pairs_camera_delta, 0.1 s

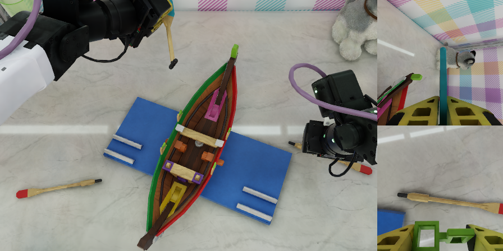R 285 39 677, 19 12 97, 97 15 -21, 43. L -41 -206 575, 68 -35 64, 48 -45 -75, 5. Camera 714, -2 -46 -89

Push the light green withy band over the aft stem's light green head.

R: position x=-34 y=-68 z=-11 rotation rx=+9.5 ry=+7.8 rz=+0.7 grip=-43 | L: position x=-7 y=+13 z=-12 rotation rx=-13.1 ry=+16.5 rz=-2.6 grip=-5
